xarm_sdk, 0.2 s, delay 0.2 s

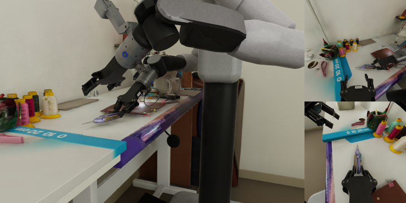R 297 253 26, 26 74 -62, 95 -32 1, 24. L 257 424 135, 75 -32 -58, -38 -93 3, 70. Camera -122 987 224, 37 -91 -19, -93 -37 0
right.set_servo_cartesian([297.5, 252.9, 25.8, 179.4, -51.9, 71.7])
right.set_gripper_position(286)
left.set_servo_cartesian([257.0, 424.3, 134.6, 176.8, -54.5, -19.6])
left.set_gripper_position(850)

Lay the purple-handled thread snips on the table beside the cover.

right.set_servo_cartesian([295.6, 253.1, 16.4, 179.6, -51.8, 71.7])
right.set_gripper_position(0)
